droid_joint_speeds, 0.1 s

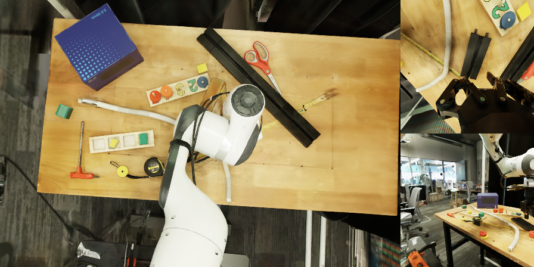R joints -2 35 -11 -96 7 130 92, 667 -141 63, 0 -1 -100, 95 -32 1, 53. Camera 547 -51 1023, 6 1 -100, 12 -99 0

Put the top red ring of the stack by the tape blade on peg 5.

[0.00, -0.15, -0.12, -0.31, 0.04, 0.15, 0.38, 0.36]
